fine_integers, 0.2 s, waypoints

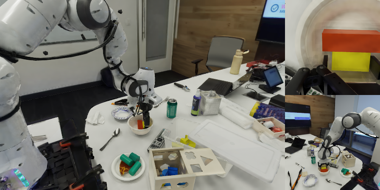R 574 178 37, -2 -2 -100, 44 90 -3, 71. Camera 137 -514 651, 46 76 -45, 86 -51 0
57419,17814,3676,-7074,-30446,394,7061

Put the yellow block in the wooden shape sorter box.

57453,17965,3701,-7239,-30547,5,7015
